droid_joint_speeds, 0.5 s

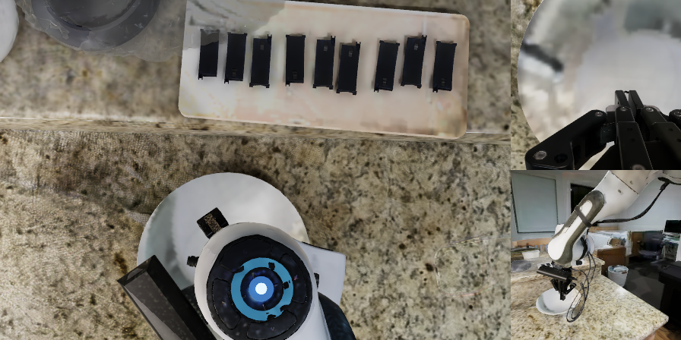R joints 21 19 3 -122 3 146 75, 537 247 37, 3 7 -100, 80 59 6, 8. Camera 554 222 803, 12 1 -99, 3 -100 -1

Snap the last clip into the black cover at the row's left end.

[-0.47, 0.29, 0.20, 0.31, 0.77, -0.58, -0.48, 0.92]
